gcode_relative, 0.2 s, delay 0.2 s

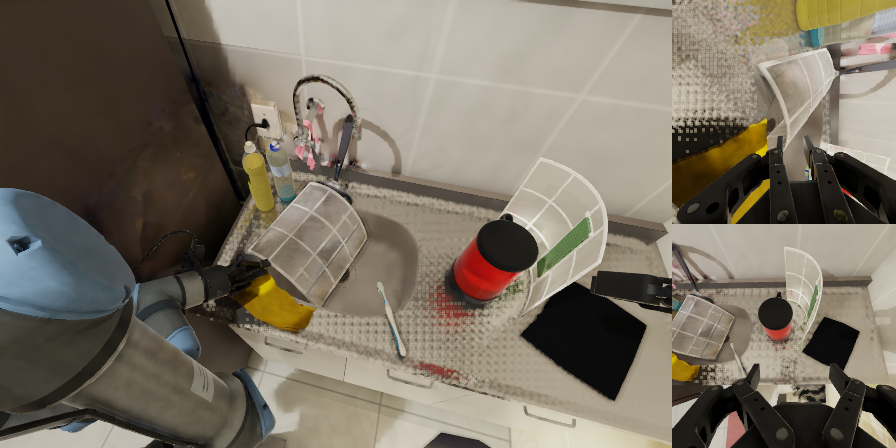R 375 -320 422, 46 0 -89, -1 -100 0, 88. L 443 271 52, 66 -52 -53, 43 -31 85, 28. Camera 152 3 792, 53 13 -84, 24 -97 0

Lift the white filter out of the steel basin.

T2 G91 G1 X7.8 Y-6.3 Z-6.4 A0.1 B-0.1 C-0.1 S28.7
